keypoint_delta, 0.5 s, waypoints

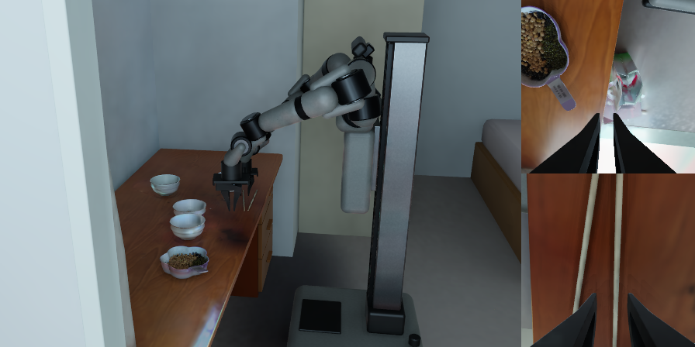R -62 811 2007, 0 100 0, -100 0 -6, 25. L -82 636 1468, 0 100 0, 100 0 1, 10. Camera 845, 0 34 94, 100 0 0

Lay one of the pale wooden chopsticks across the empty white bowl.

R499523499503499501494499500 L500500500504500500495500500
